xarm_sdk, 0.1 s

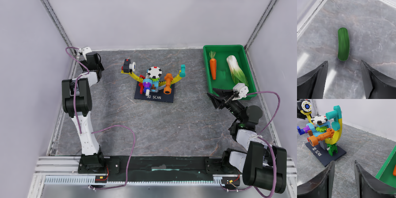R 295 -234 202, 75 64 15, 65 -76 0, 33. L 558 410 54, 73 46 -50, 53 -85 0, 57. Camera -149 24 948, 48 4 -88, 1 -100 -4
right.set_servo_cartesian([294.6, -234.3, 201.8, -0.8, -81.5, -138.8])
right.set_gripper_position(342)
left.set_servo_cartesian([557.6, 410.4, 53.7, -179.9, -59.9, 31.8])
left.set_gripper_position(600)

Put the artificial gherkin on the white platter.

right.set_servo_cartesian([294.6, -234.3, 201.9, -0.5, -81.5, -139.1])
right.set_gripper_position(340)
left.set_servo_cartesian([555.6, 415.5, 52.7, -179.7, -59.9, 32.2])
left.set_gripper_position(606)
